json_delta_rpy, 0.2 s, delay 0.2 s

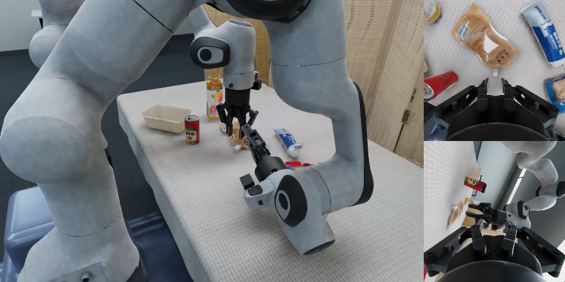R 415 -102 134, 6 96 26, -38 -22 90, 55. L 451 39 74, 0 0 -100, 60 -80 0, 32. Camera 40 -707 526, 35 79 -50, 91 -40 0

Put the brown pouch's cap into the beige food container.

{"left": {"position": {"x": -0.5, "y": -1.4, "z": 0.0}}}
